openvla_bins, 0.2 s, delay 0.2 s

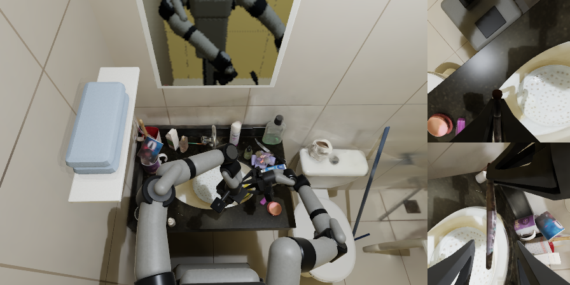R 114 176 1101, -94 32 11, -34 -81 -48, 40. L 56 227 1057, -13 67 73, -80 -50 32, 6. Camera 1196, 1 -49 -87

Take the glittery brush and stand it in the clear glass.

124 130 129 129 128 127 115 128 128 128 128 128 128 0
